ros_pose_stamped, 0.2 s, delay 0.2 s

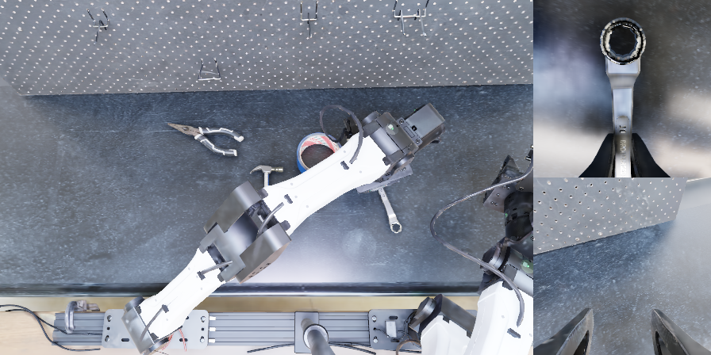R 264 -391 149, 80 -31 -51, -37 -93 0, 41. L 285 -177 25, 6 -12 -99, 30 -94 13, 12. Camera 55 -9 872, 26 5 -96, 0 -100 -6
right_pose: {position: {x: 0.2644, y: -0.3907, z: 0.1494}, orientation: {x: 0.854, y: -0.162, z: 0.485, w: 0.091}}
right_gripper: {position: 0.0406}
left_pose: {position: {x: 0.2854, y: -0.1771, z: 0.0253}, orientation: {x: 0.986, y: 0.155, z: 0.021, w: 0.063}}
left_gripper: {position: 0.0115}

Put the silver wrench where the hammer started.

right_pose: {position: {x: 0.2644, y: -0.3907, z: 0.1517}, orientation: {x: 0.854, y: -0.162, z: 0.486, w: 0.091}}
right_gripper: {position: 0.0418}
left_pose: {position: {x: 0.2845, y: -0.1708, z: 0.0139}, orientation: {x: 0.986, y: 0.159, z: 0.016, w: 0.046}}
left_gripper: {position: 0.0000}
